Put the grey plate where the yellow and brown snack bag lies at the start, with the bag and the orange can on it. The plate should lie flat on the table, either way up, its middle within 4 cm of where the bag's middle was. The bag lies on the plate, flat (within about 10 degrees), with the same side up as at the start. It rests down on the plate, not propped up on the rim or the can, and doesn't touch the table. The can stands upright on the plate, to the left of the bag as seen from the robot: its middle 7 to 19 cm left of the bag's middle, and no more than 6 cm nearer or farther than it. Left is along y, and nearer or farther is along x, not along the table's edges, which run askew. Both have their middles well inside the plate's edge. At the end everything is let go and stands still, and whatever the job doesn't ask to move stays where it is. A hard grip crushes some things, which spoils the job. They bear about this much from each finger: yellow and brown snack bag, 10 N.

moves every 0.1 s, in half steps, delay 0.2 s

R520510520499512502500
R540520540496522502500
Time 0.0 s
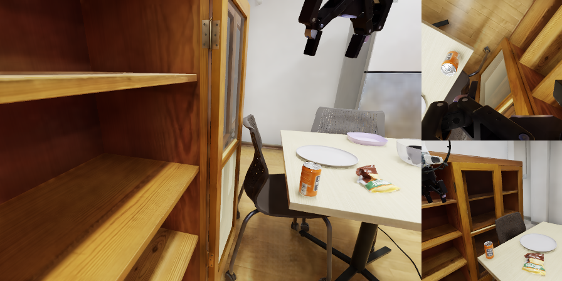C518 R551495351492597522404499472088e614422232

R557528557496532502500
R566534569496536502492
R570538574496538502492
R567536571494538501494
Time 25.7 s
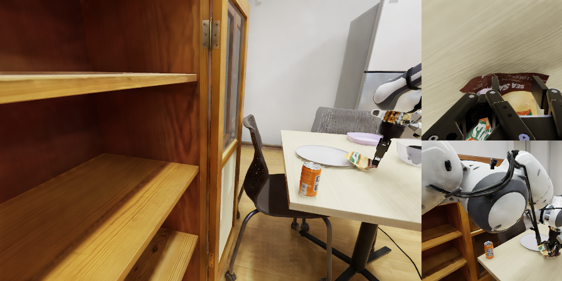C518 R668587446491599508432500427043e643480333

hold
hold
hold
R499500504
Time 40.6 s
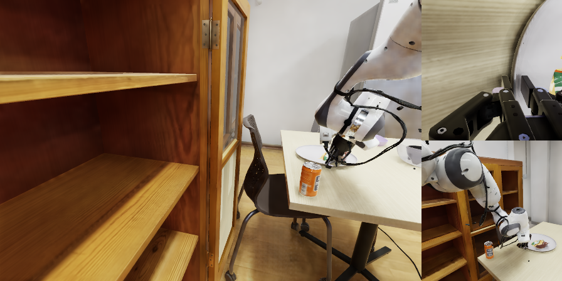C518 R624593454495590542535462586020e607467340

R499498494
R499498494
R499498494
R499498494
R499498494
R499498494499500502481
R499498494499500502481
R499498494497500500485
R499498494497500500494
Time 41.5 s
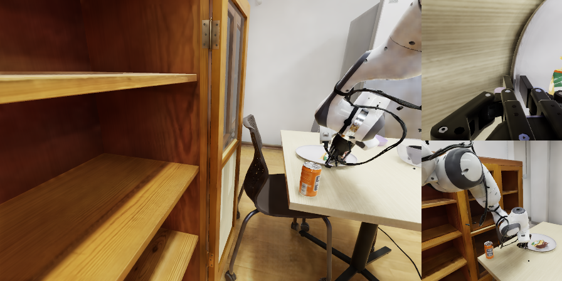C518 R624593454495590542535462586007e607467340

R499500494497500500495
R499500494497500500495
R499500494
R499500494
R498500496
hold
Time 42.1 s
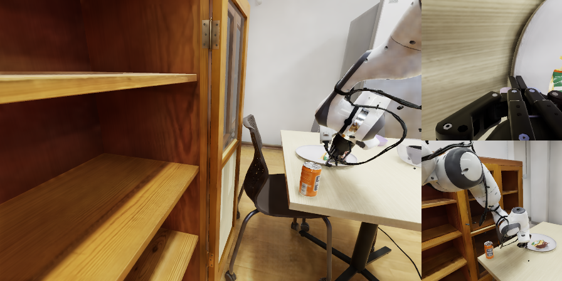C518 R624593454495590542535462586004e607466340

hold
hold
hold
hold
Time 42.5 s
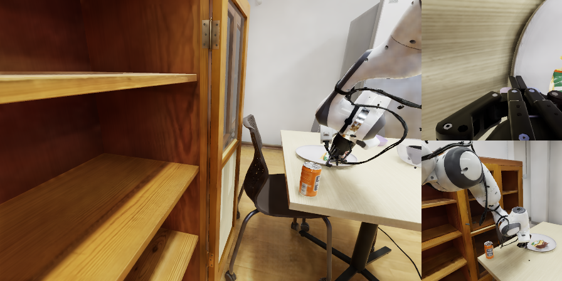C518 R624593453494591542535463586004e607466340

hold
hold
hold
hold
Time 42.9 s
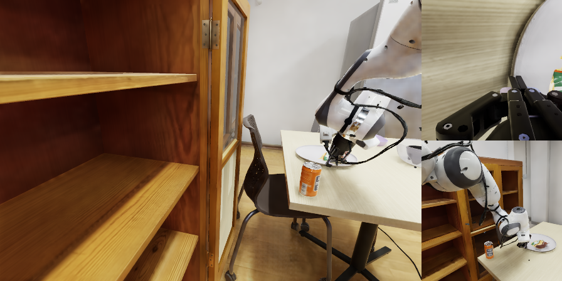C518 R624593453495591541535463586004e607466339

R502492497
R504482495500498500497
R511478481500492500497
R520474470503488500497
R533476448503478500497
R544476433503470500497
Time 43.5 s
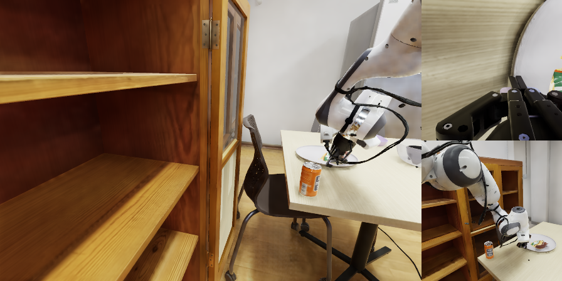C518 R625593451494591540534464587004e609464338

R538476448506474499497
R541478444506472499497
R539478440507468498497
R532480449507470498497
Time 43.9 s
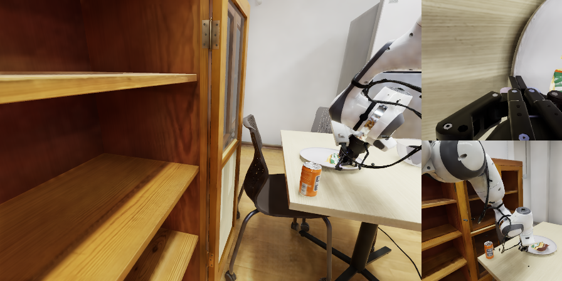C518 R630592441488592538524466591004e617459335

R540478442507468498497
R546478437507466498497
R539478447507470498497
R544476443506466499497
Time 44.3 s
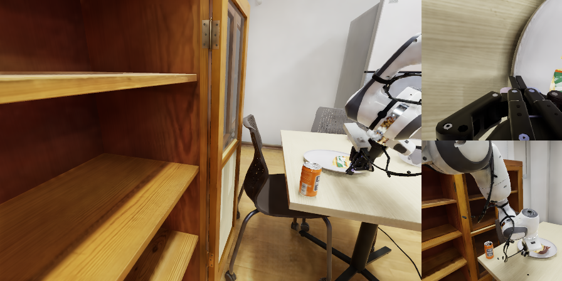C518 R635592431483592536511465593004e626455330

R547476440506464499497
R540476452506466499497
R546478447507464498497
R550478442508462499497
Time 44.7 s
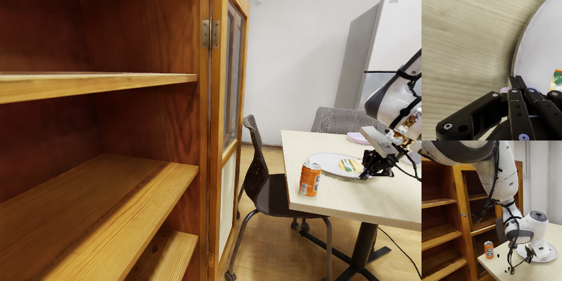C518 R642592421477592533497465594004e633451324

R543478455508466499497
R550478450508464499497
R553478447507460498497
R546478457507464498497
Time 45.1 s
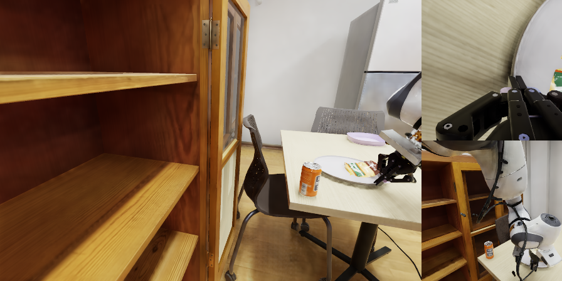C518 R648592411471591529482465592004e640449319

R550478455507462498497
R552478456507462498497
R551478458507464498497
R549482464507466498497
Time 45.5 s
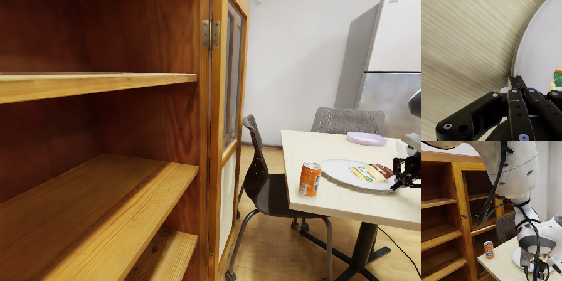C518 R654592402466591524467465587004e644447314

R543486472507470498497
R537488480507474498497
R533490489507478498497
R531488495508482496497
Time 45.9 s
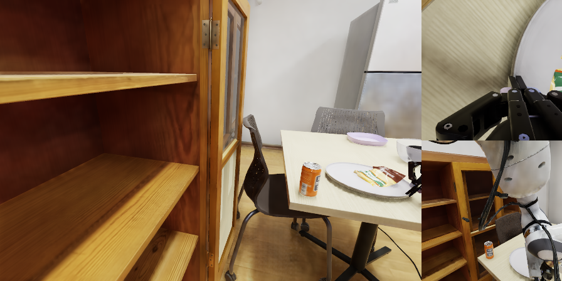C518 R658592394462591519455464582004e647447311

R529488504508486496497
R528490506507488498497
R528494506507488498497
R528498506507488498497
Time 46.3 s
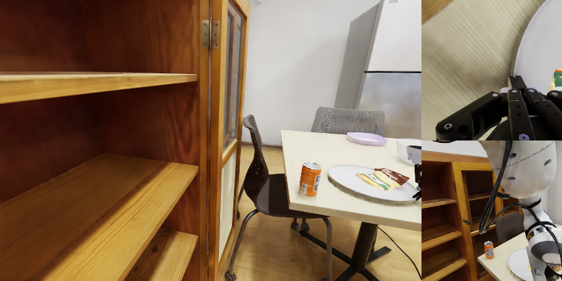C518 R660592392462591517451464579004e648447310

R527500507507488498497
R525500511507492498514
R524498515507494498509
R523498517507494498508
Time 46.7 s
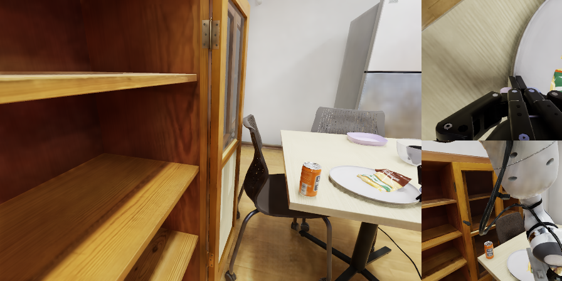C518 R661593390461591516448464578005e648447310

R521498515506494499500
R521498515506494499500
R520500517506496499500
R514502515
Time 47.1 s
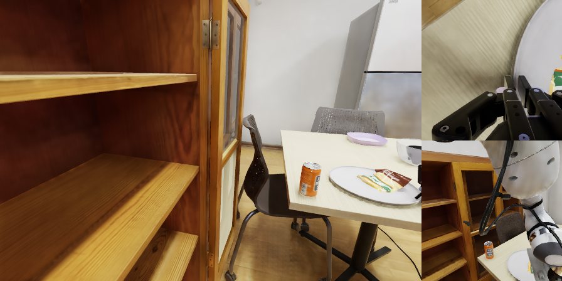C518 R662592390461591516447464576013e648447310

R506506512
R500508507
R496506505
R498504503
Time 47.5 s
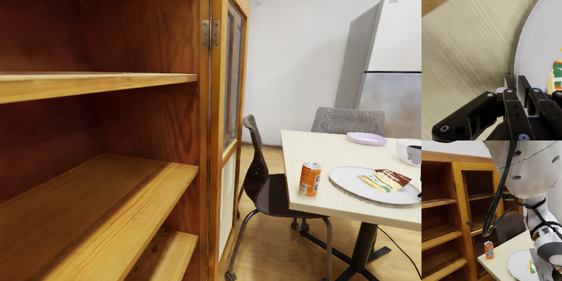C518 R664592392462591517446463575013e649448310

R499500502
hold
hold
hold
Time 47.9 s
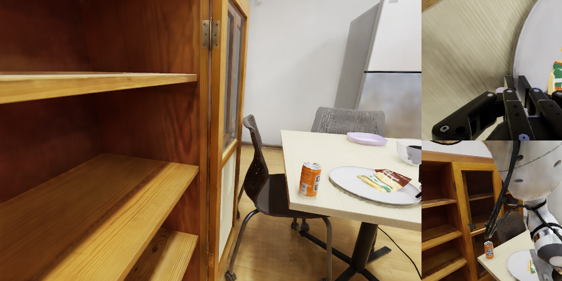C518 R664593392461590518446462575013e650448310

R509470494500500500506
R518444489500500500506
R517398483498500499513
R514360478498500499509
R491338476498500499518
R469332472497502498511
